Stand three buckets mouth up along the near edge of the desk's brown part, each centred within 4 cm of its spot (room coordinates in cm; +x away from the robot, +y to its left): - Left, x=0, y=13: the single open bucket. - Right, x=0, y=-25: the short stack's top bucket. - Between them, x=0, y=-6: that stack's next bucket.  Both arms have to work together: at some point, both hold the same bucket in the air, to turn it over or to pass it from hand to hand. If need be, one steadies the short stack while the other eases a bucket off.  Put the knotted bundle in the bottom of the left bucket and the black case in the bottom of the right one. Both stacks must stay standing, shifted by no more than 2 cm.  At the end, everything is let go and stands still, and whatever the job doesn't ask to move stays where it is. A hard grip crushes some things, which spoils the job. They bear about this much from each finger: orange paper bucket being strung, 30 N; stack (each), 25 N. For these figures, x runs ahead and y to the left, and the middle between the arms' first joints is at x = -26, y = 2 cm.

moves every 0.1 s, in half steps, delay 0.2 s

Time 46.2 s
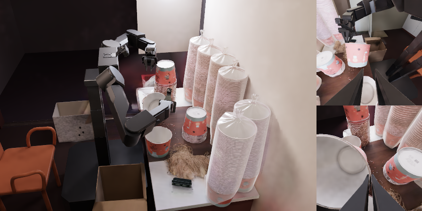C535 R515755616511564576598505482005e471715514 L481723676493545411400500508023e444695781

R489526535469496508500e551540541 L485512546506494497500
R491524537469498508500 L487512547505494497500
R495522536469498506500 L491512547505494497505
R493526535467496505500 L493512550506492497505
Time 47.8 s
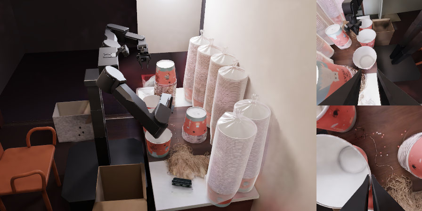C535 R511787629498598518598506479005e501725543 L475737712513561422401510492031e408686784

R502514502498500500520e511490510 L497528548506490499506
R504512501498500500520e513484510 L500530546508488499506
R506506499498500500512 L500530544508488499505
R508502501 L498532544508488499500
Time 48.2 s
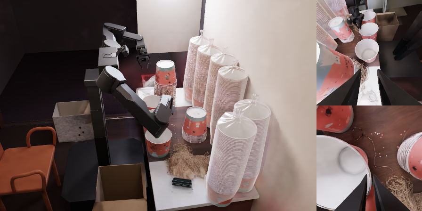C535 R511789629499598518598505479023e502725544 L474743721519564426402514487036e403684783

R507476495 L499528536504492501500
R505446491 L498524530502494502500
R511422491e510442485 L502524529502494500500
R509438493e508446487 L501516522
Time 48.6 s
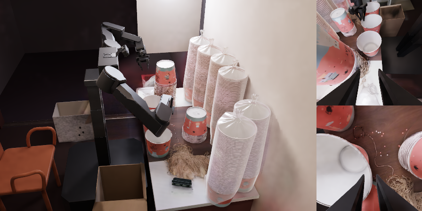C535 R511786629497599516597506478024e503721544 L475748727523567429403516484037e401683782

R513462465499508496507 L499518522502494502500
R507482438498518502507 L502524527504494501500
R510484431498520500500 L498528528504494503500
R511490433498522500508 L501526524
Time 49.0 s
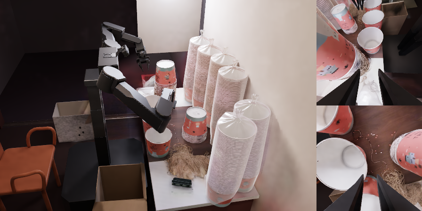C535 R514776626500598518597504474028e503713540 L475751730525568430403517482037e402683782

R513492437500522500508e464470455 L503528525502496500500
R516496430500524500505e460468454 L505530523502496500500
R519496422496524499509 L503530519502496500500
R516500426498524502508 L506532517502496500500
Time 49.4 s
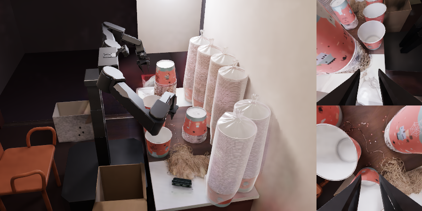C535 R517774612502599517591505459037e495709530 L476757735527569433404518480037e403683783

R520500426498526500500 L506532513
R521500422496528499508 L509534511502498500500
R523502420498528502508 L511534510
R525500425498526500505 L505534509502498502500
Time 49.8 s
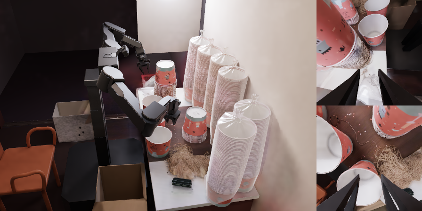C535 R519774598505599515584504446046e487704522 L477762738529570435404519478037e404683783

R526500419496528499508 L509536509
R523502420498528500508 L509536507502498500500
R524502418498528500505 L509536505
R520504418498528502509 L507534505500498502500
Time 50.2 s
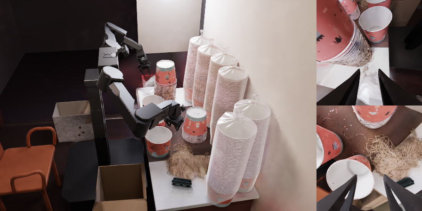C535 R524773583508599513572503431059e478700516 L479769741531571437405521476037e408685784

R520506418498528502508 L509536507502498500500
R520506418496528501500 L509536507
R520508418496530501508 L507536505500498502500
R520510418498530502508 L511536506502498500500
